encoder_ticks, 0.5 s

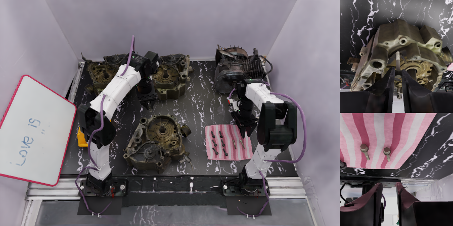R joints 1 103 72 -76 4 -14, 225 -328 77, -29 -9 -95, 26 -96 2, 22. L joints -30 114 118 -89 -3 -42, 308 109 190, 11 -1 -99, 22 -97 4, 9. Camera -183 18 949, 51 0 -86, 0 -100 0
2058,3224,2866,1186,2098,1890,22,1706,3340,3390,1038,2015,1571,9

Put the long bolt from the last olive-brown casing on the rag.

1910,2977,2818,1203,2055,1810,29,1624,3333,3436,1151,1915,1725,0
